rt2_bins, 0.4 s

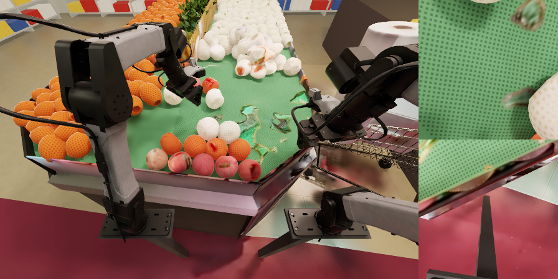R 169 -242 135, 19 4 -98, 19 -98 -1, 94. L 406 132 112, 15 -25 -96, -67 -74 8, 91. Camera -121 36 511, 63 4 -78, 1 -100 -4

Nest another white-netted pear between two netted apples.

0 128 128 128 128 128 128 0 173 90 118 125 116 139 13
